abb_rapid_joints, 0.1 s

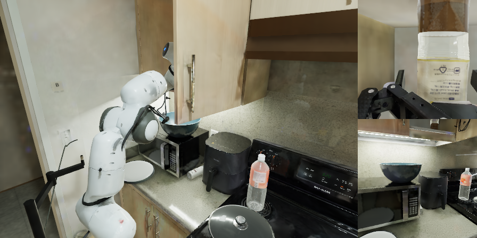R joints 2 11 7 -66 -48 139 47, 773 34 762, 90 -35 -26, 35 93 -2, 88. Camera -232 -530 858, 71 61 -33, 65 -76 0
MoveAbsJ [2.4,11.0,6.7,-66.1,-47.8,139.2,47.4], vmax, fine, tool0;
g_MoveTo 88.0;

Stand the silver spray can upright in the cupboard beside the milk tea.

MoveAbsJ [2.4,10.9,6.8,-66.1,-47.7,139.0,47.3], vmax, fine, tool0;
